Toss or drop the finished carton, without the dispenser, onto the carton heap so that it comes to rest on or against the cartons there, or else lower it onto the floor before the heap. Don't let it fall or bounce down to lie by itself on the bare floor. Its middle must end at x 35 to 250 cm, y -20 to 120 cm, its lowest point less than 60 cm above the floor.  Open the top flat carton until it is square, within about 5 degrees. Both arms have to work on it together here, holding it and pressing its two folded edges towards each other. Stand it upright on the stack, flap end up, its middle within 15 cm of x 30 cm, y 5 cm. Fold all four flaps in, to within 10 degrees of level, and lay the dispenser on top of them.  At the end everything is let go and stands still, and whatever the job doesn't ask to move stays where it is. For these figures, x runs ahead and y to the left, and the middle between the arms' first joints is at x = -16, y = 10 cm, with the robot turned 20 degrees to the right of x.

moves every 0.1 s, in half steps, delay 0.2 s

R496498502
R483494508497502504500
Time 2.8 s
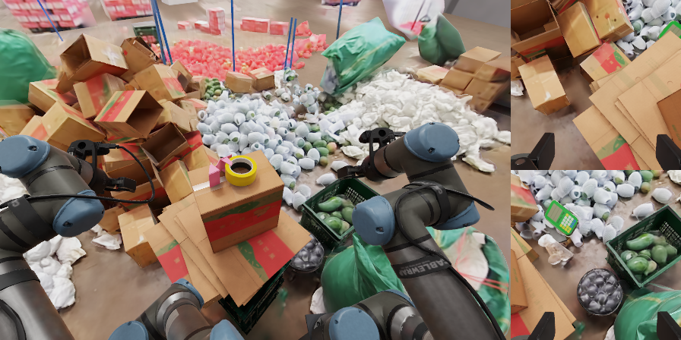C547 R583633364499586550600499504087 L398636351497588546600500507087

R464486519493506507500
R443478529489510511500
R422472538488514514500
R404470542486516516500
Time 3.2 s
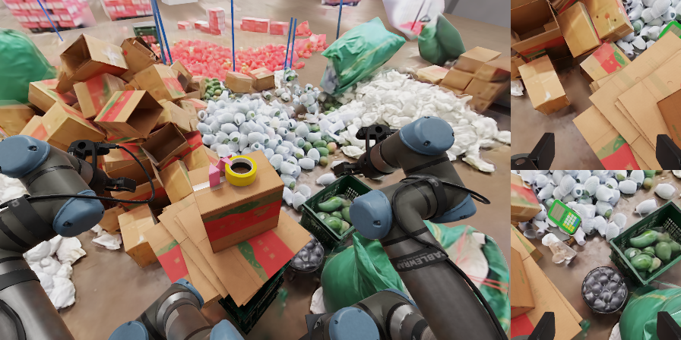C547 R577631367497588547600503501087 L398636351497588546600500507087

R387468544482518516500
R372470544478520515500
R356472542475524513500
R343476538475526513500
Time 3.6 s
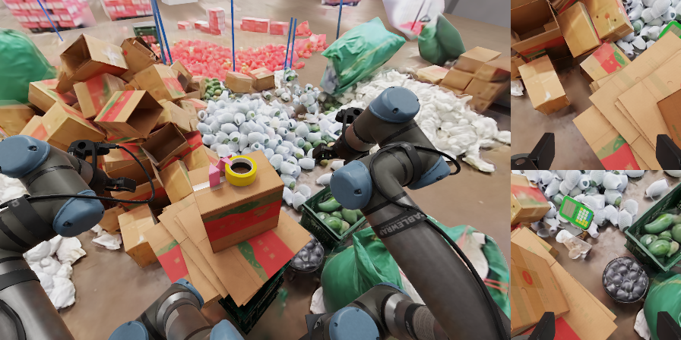C547 R558625374493592538599513488087 L398636351497588546600500507087

R334480529475528511500
R329486519475528507500
R324492508474530503500
R325498500476530501500
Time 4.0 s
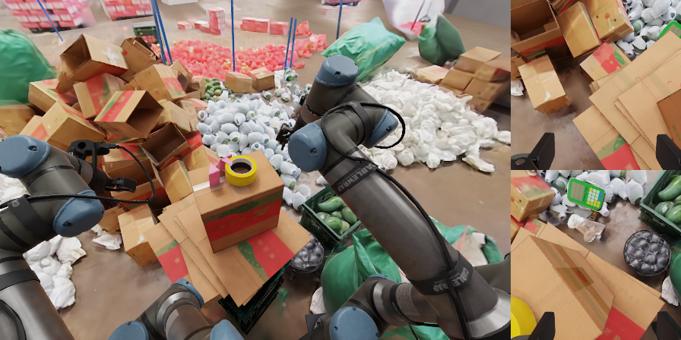C547 R528621380491597524594516469087 L398636351497588546600500507087

R329506489476530501500
R338510480480526499500
R351512472481526496500
R367514468485522494500
